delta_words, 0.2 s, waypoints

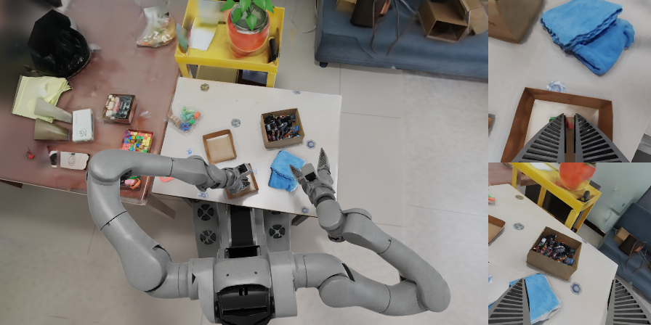R 223 1082 366, -7 61 79, 85 -38 36, 119. L -4 1300 337, 38 91 19, 46 0 -89, 12. Camera 1329, -1 95 31, 100 1 0

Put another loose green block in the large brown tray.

R open 1 L right 0 tipaway 0 open 10
